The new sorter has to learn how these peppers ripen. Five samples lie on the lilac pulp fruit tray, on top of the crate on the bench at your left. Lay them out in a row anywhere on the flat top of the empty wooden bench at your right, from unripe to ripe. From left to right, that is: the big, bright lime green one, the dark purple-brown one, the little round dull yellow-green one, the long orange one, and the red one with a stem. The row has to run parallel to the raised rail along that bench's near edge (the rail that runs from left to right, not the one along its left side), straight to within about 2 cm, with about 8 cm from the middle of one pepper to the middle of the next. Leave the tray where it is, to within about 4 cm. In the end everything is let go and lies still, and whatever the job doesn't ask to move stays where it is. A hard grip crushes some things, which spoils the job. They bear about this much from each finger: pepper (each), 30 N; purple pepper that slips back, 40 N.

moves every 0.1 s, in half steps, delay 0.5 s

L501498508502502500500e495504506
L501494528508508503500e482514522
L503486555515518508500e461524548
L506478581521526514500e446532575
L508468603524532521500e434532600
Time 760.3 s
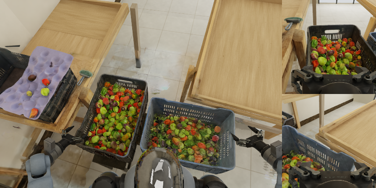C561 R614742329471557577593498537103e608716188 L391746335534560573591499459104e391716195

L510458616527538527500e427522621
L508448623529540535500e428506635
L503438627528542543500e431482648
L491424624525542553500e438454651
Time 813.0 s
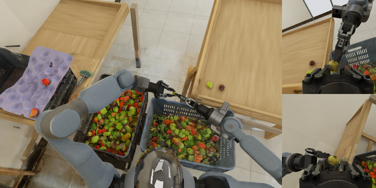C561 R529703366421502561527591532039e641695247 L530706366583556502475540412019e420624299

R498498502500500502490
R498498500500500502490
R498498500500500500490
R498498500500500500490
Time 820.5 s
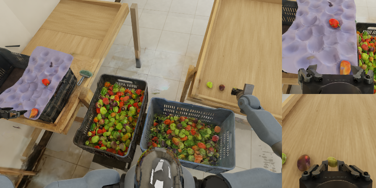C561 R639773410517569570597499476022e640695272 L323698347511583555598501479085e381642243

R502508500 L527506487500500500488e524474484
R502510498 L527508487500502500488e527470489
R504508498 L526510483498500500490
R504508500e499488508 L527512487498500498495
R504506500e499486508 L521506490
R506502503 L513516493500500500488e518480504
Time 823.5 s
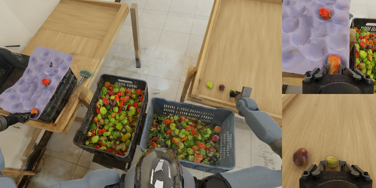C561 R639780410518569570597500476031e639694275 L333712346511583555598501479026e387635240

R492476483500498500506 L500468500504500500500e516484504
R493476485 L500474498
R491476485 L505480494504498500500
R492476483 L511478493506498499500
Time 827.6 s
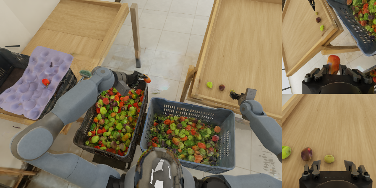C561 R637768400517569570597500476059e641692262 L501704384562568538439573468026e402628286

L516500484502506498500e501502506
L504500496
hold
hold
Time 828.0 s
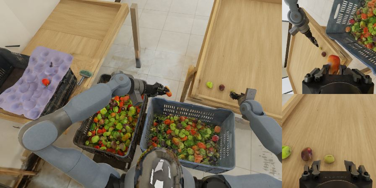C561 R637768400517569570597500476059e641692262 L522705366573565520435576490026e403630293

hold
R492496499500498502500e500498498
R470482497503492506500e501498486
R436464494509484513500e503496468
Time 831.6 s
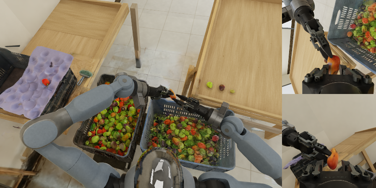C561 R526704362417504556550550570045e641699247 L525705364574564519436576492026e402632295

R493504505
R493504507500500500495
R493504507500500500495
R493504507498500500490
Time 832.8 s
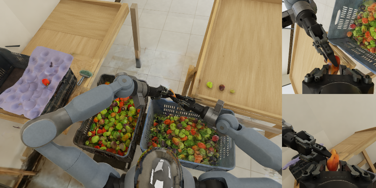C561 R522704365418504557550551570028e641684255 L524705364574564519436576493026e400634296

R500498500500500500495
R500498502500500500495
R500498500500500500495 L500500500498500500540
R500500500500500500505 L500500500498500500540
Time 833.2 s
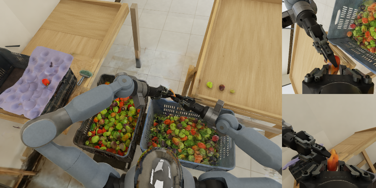C561 R522704365418504557550550570024e641684255 L524705364574564519436576493026e400634296

L500500500500500500540
L500500498500500500531
L500500500500500500519
L500500500500500500509
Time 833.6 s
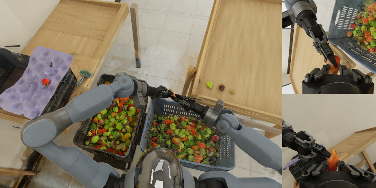C561 R522704365418504557550550570023e641684255 L524705364574564518436576492035e400634296

hold
hold
hold
hold
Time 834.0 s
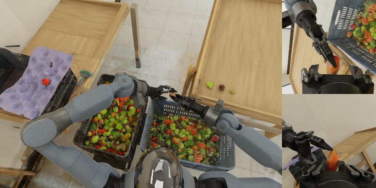C561 R523704365418504557550551570023e641684255 L524705364574564518436576492084e400634296

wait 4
R509506511500504500500e500500502
R532522539495512493500e499498506
R566546579489524487500e499496512
R601564611484534480500e498494518
R638586631478542476500e498496524
R671592638477550473500e497498530
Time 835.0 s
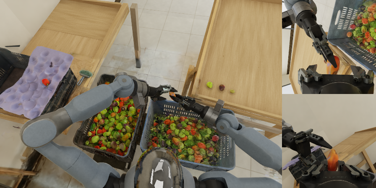C561 R523704365418504557551551570023e641684256 L524705364574564518436576492085e400634296

R701602635473556471500e497500534
R719604621471558471500e496506540
R735604600469560471500e496512542
R740604573469560473500e496520542
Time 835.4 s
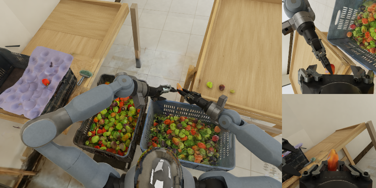C561 R546720389438525575575548546023e641683260 L524705364574564518436576492085e400634296

R735598542468560475500e496526540
R724598511466556478500e494530538
R704590487466552482500e495534534
R684584466467548485500e495536528
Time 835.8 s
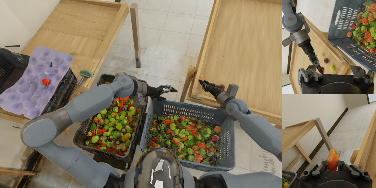C561 R585739410475548584593537506023e640684266 L524705364574564518436576492085e400634296

R651574455471540487500e496534524
R620562450475532489500e496530516
R587544459482524494500e497522512
R549526475490516497500e497514506
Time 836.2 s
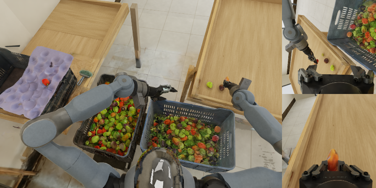C561 R634761412521570568589514458023e639690274 L524705364574564518436576492085e400634296

R521510488496506498500e500506504
hold
hold
hold
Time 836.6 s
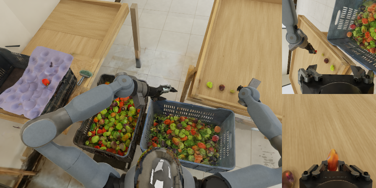C561 R656772404538577551579501439023e638695278 L524705364574564518436576492085e400634296

hold
hold
hold
hold
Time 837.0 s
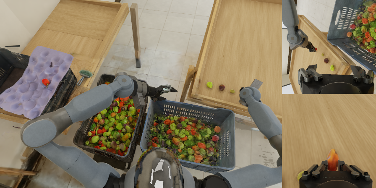C561 R657773403540577549578500438023e638696278 L524705364574564518436576492085e400634295

L490496517500494500500e498500498
L457486564498478500500e493502491
L405474627496456498500e482504484
L343460679493434493500e472508475
L281454701487418491500e467512469
L219454697481408486500e461516464
L316470614489442491500e476510477
L286476591487438489500e472514475
L196482582472414475500e463520464
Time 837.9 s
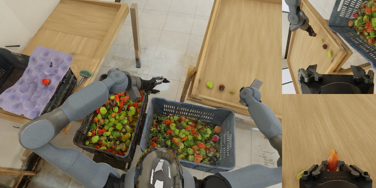C561 R657773403540578549578500438023e638696278 L501700391565564540446577466085e396636292

L259486562482436480500e471518473
L264492524482438478500e475518473
L208504486470418461500e466524462
L268506488481440472500e471522471
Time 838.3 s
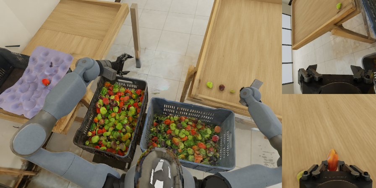C561 R657773403540578549578500438023e638696278 L453695416544566561480573435085e390638286

L297506463483446470500e476522475
L274510429477434451500e471526467
L228520404478422443500e462540462
L285514400484434444500e469536467
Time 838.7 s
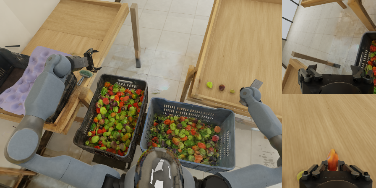C561 R657773403540578549578500438023e638696278 L399695420525571566531559425085e384642280

L336502409491446451500e475530471
L373500423494458459500e480526478
L414498441499470470500e485520484
L447496464502482484500e491512489
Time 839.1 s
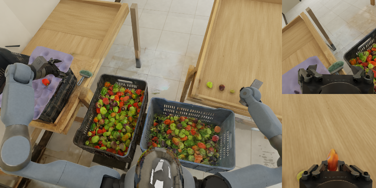C561 R657773403540578549578500438023e638696278 L360699407521574564573532439085e378648275

L481498486501494494500e496506498
hold
hold
hold
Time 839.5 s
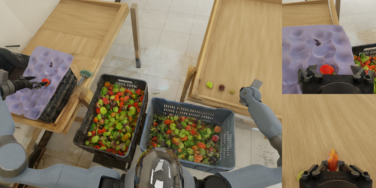C561 R657773403540578549578500438023e638696278 L333699391522570568594503466085e374653270

hold
hold
hold
hold
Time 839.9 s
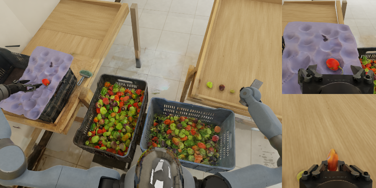C561 R657773403540578549578500438023e638696278 L332699390522569568595502467085e373654269

R500506500 L502510504500500500494
R502510500 L503522510500500500494
R502514498 L505530513498500500488
R504516498 L507528513498502500488
R502516498e497488510 L507526515500502500488
R502516500e497484510 L503528514500500500491
R504510502 L505528513500500500495
R504508502 L505520509
R502510502 L507518513e505494511
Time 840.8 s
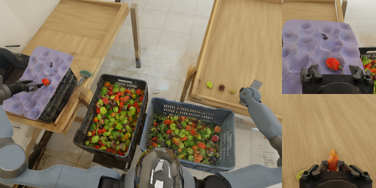C561 R657775402539578549578500438023e638696278 L333704392523570568594501467071e373656270

R500512502 L506520517e506494517
R500512500 L504528517
R502512500 L504528517
R502510500 L507516515
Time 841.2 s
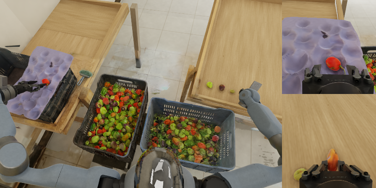C561 R658777402539578549578500438023e638694279 L333709394523570568594501467064e372657272

R500510500 L503510510500500500494
R500510500e497490510 L503508510500500500494
R500508500498502500516e497490510 L501506506500500502488
R502500502500502500516 L500504502500500502488
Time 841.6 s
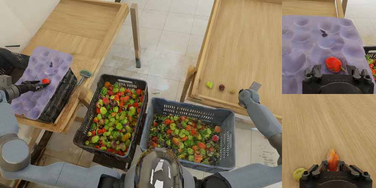C561 R658779403539578549578500438023e637695279 L334713398523570568594501467064e373657275

R502498502500500500512 L502502500500500502488
R502498502 L500500500500500502488
L500502498500500500488
L498502498500500500488
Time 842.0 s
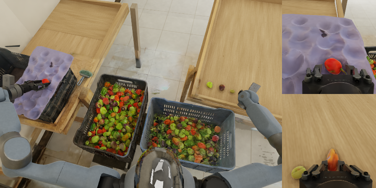C561 R658781402540578549578499438031e637694280 L335715400523570568595501467054e373658276

L498502498500500500488
L498502500500500500488
L498502500500500500488
L500500500500500500488
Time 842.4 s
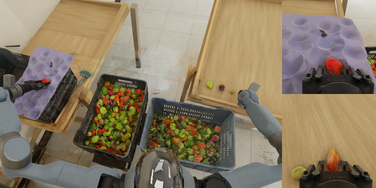C561 R658781402540578549578499438038e637694281 L335715400523569568595501468041e373658276

L500500500500500500494
L500500500500500500494
R494492495500500500522 L500490498500500500494
R491482491500500500522 L502478498502500500504
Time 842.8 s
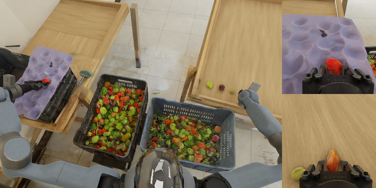C561 R658781402540578549578499438038e637694281 L335715400523569568595501467036e373658276

R487474489500500500516 L504470498
R487472489500500500505 L506466499
R487474489 L506470499502502498500
R489474489 L508472497506500499500
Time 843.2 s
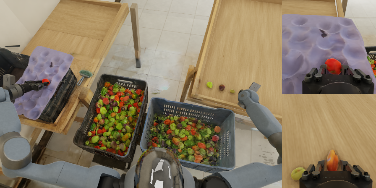C561 R658780402540578549578499438044e637694280 L335714400523569568594501467036e373657276

R487474487 L511472495508500499500
R487472487 L519474492508502497500e501488472
R487474489 L517476492506500497500e503488474
R487474489 L515474493506500499500
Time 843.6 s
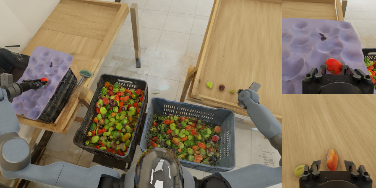C561 R656775400540578548578499437060e638693277 L336709399524569569594501467036e373656274

R489476489 L515474495508500499500
R493486493 L508488497
R496494498 L506498499
hold
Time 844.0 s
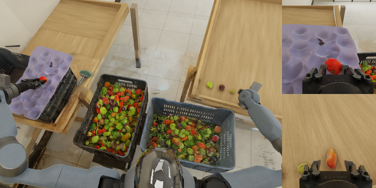C561 R654770397540578548578499437060e639692274 L338704397524565572595501468036e373655269

hold
hold
hold
hold
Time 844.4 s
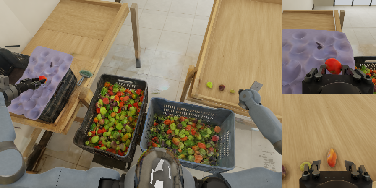C561 R653768396540578549578499438060e639691272 L339701397524562575595502468036e373654265

L513494507500504500500e503496506
L549482529502512504500e509488515
L607466559507522511500e517474526
L668456583511532515500e526464537
L730464592509544515500e535460550
L786476589509552515500e542460565
L834492572511560515500e549464573
